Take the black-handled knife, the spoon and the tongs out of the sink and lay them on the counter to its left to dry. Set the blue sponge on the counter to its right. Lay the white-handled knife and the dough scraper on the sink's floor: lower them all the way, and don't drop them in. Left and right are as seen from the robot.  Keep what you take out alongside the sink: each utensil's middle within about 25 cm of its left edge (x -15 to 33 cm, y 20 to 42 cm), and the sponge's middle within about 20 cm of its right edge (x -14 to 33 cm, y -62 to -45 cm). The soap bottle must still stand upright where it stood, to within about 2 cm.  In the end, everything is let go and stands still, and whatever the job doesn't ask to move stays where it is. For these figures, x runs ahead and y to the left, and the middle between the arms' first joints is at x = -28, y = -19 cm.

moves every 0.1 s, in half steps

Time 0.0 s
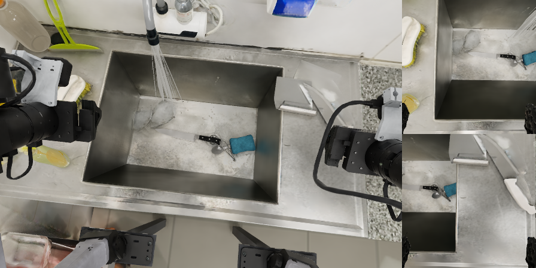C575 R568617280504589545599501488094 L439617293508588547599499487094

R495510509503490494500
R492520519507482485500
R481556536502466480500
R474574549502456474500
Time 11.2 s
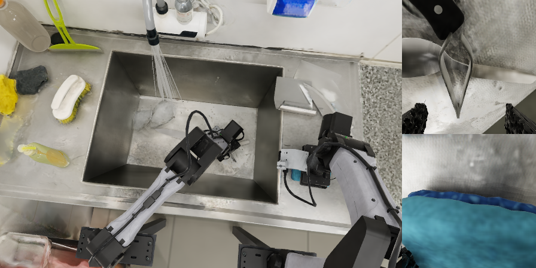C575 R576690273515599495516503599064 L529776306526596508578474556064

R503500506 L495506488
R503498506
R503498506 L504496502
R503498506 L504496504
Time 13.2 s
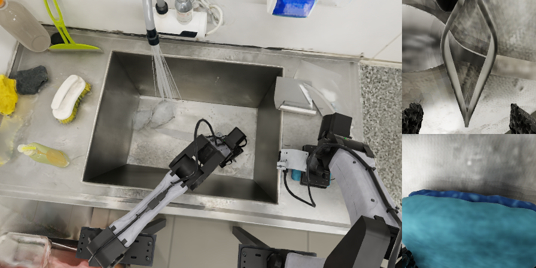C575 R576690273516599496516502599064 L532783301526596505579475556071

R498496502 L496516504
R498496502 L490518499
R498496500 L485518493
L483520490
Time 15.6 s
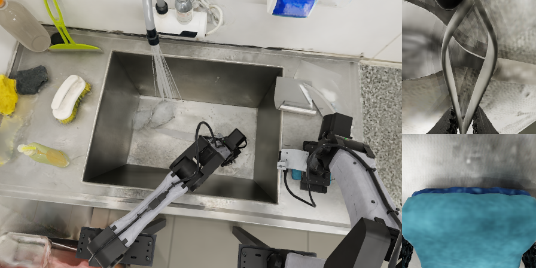C575 R576690273516599496516501599089 L532786300526596505579475556014

R500500504 L494508503502498502486
R498474496 L510468517506498497490
R493448485 L525428532509498493490
R495416484502504502500 L520392526507496493490
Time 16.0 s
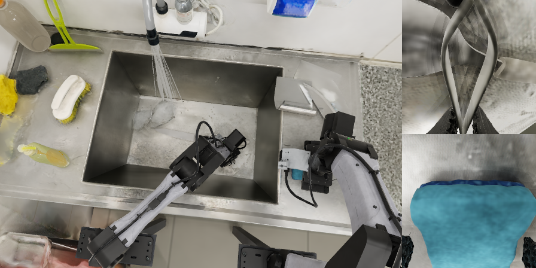C575 R576685273516599497516500599089 L531785299525597504579477557014

R495398488502508504500 L525356534509496493490
R525418508507536509487 L514314541511488491490
R550444520509562515487 L498292540513482491490
R577472529518584518492 L456288524510472495490
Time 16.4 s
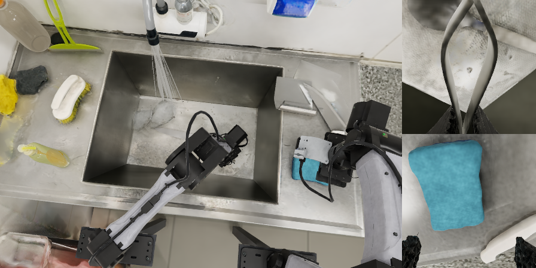C575 R583670277515599504533491594077 L528763296524597503577479561014

R584490541522592520500 L425296515508464499490
R589508546526594522500 L392310506504456504490
R593512556530594519500 L377318499501452508490
R587532556530582515500 L368324488499452510490
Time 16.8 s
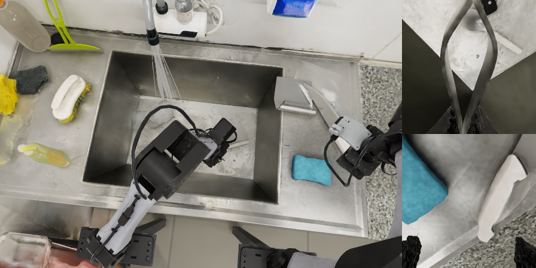C575 R597668282510599509572487569076 L513735294521598506564481575014

R582548561529572509500 L359330473497452514490
R553562547519546506500 L347338456495452516490
R532564537512526505500 L338346442492452519490
R519544530510514501500 L333354429490452519490
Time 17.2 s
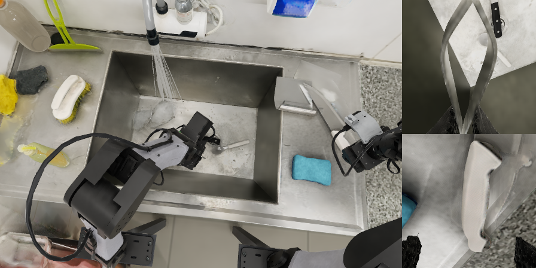C575 R604674286508599512585487551076 L493709290516598510545484588014

R514532523508508501500 L328360419490452521490
R509530515506508501500 L327368405490454521490
R507530511504506502500 L326374395488456523490
R507530511504506502500 L325382389488456521490
